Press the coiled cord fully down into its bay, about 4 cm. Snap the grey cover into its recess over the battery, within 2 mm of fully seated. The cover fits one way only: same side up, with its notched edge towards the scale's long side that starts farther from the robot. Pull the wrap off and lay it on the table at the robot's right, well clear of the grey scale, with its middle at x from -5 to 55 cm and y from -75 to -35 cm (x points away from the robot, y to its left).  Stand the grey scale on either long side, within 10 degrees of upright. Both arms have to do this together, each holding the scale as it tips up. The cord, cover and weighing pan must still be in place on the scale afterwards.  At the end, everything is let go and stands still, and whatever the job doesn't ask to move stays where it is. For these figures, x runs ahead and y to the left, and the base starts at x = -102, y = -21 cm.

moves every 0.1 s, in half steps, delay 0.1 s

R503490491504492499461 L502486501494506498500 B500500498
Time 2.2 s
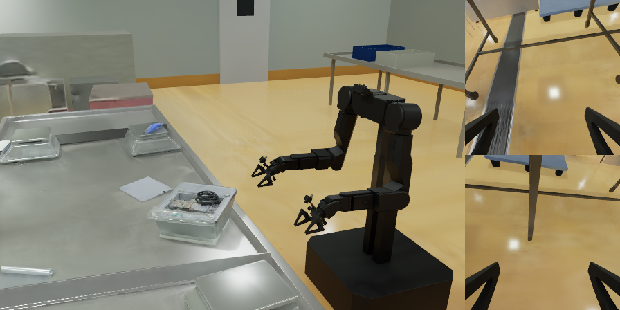C520 R528732790416552484472485595099e638709832 L571730659421550465469515594099e685709689

R509478480509484497461 L506472502491514497500
R509460473515476499474 L510448495482520496500
R508442469516470501495 L515436494478522497500
R509434461516468501500 L513430500476526496500
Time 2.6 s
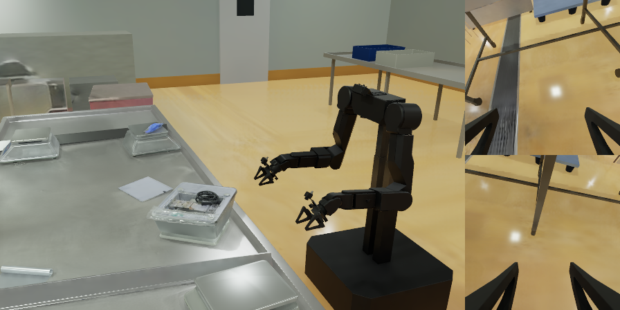C520 R532730786423560477456478587059e636707836 L572722658419550469480525595099e687707683

R504426457516466503500 L515430505477528494500
R503422453516466503500 L516428503477528494500
R506426458518466504500 L514426503476528496500
R506426456516466503500 L509426503476528496500
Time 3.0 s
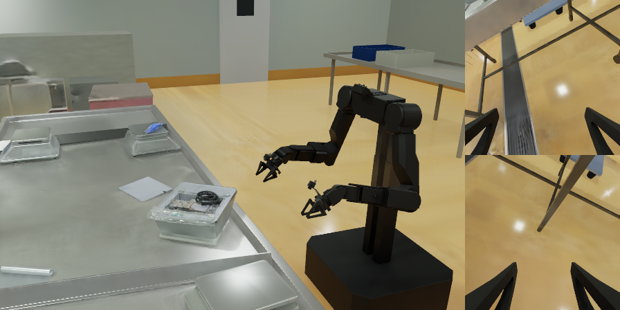C520 R535721778432566467436469571060e628703841 L575711659417551478499539592099e691702672

R508430456516466501500 L506420500475528498500
R506430458518466504500 L506418500475528498500
R508430458518466504500 L510422501476526496500
R510432457516466501500 L509424503476528496500
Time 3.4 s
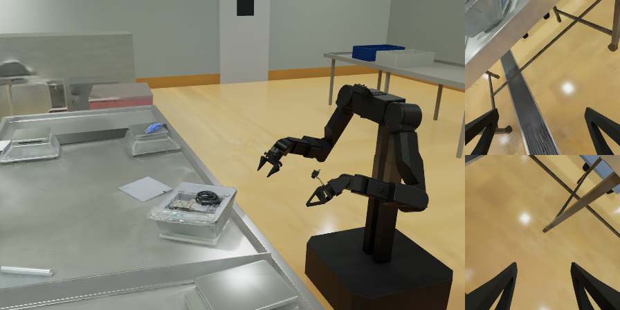C520 R538711771443573461421464549060e617697844 L577698659416552485518552584099e692693659

R508432456516466501500 L509424505476528496500
R508434458518466502500 L511424499476526496500
R509436461518466502500 L509426503476528496500
R509440461519466500500 L510428501474528496500
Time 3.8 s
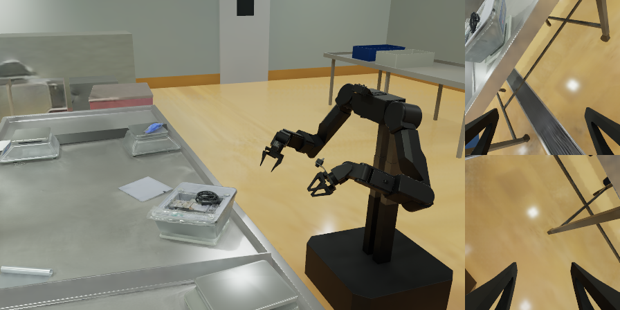C520 R542700763455579458411461522060e604690843 L579684659416554494535562570099e691683648

R506444462519468500500 L511428499474526496500
R504448463520468498500e415418497 L513428500476526496500
R506450464520468496500e414406499 L512430502476526496500
R499452477527470501500 L513432498474526496500
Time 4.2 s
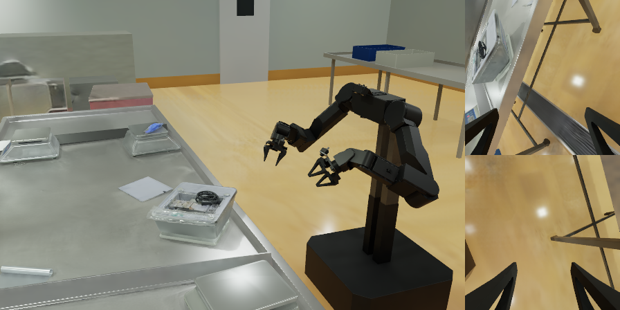C520 R546690754468586459407463494060e590678839 L581671659418557501549570552099e689670638

R504452468522470499500 L513432500477526494500
R509454461520468498500e432406471 L511432497477526494500
R509452454520466498500e428384470 L511434493475524494500
R506448462523466499500 L510438489477522494500
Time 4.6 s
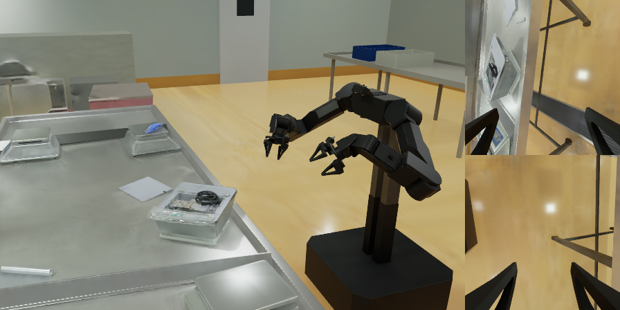C520 R549681747480591464412468466060e577660835 L584657661421560509560574529099e685656631

R501452473523472499500 L511440487477522492500
R502456467522472499500e455378451 L509438490479522493500
R507452460522468499500e461374439 L509436486477520494500
R508450456523468499500 L511440487479520493500
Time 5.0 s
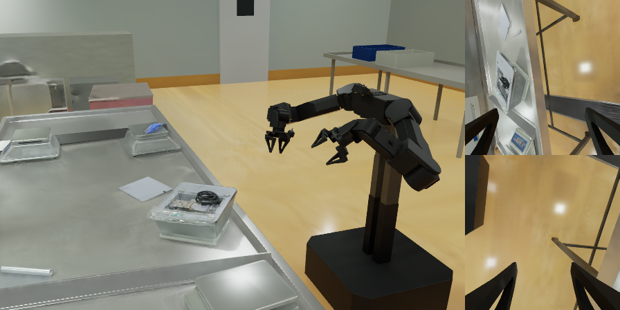C520 R551672743490596475421477443060e567637827 L586644661425565513566575505099e681644627

R509452454522468499500 L509442486481520494500
R509454454522468499500e490384415 L507452485485516495500e493432489
R506450458523470499500e500376410 L504460489487512494500e499436491
R499452466520476502500 L506482481489502494500
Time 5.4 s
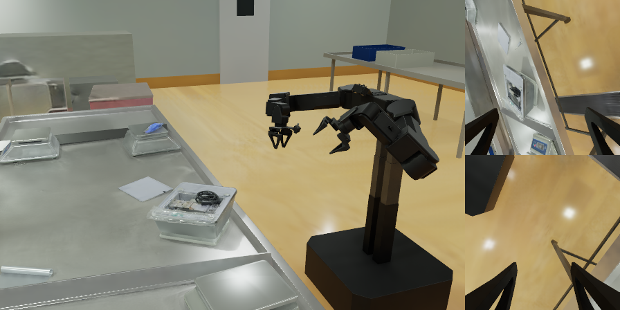C520 R555663735499599487438489422060e564618814 L588634661430570515568572486099e677633625

R497466470514484503500 L501494492
R501480479510488501500 L503510492
R499480483509490503500e518434453 L503510492e516482497
R501482485506494502500e518436464 L502508494e518478496
